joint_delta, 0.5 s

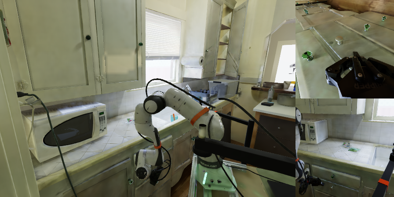R joints 3 56 0 -124 -99 123 115, 414 -148 -258, 16 -81 -56, 29 58 -76, 0. Camera 48 813 581, 36 -90 -24, -93 -37 0

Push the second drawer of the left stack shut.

R493499493518498507465501
